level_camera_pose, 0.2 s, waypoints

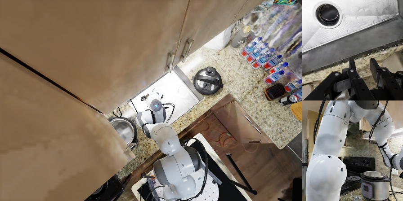R -10 1406 350, -9 91 40, -98 0 -21, 26. Camera 1690, 0 98 22, 100 0 0
R498851337491591540402500479026

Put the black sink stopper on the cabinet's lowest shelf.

R499854340491592537403500477026
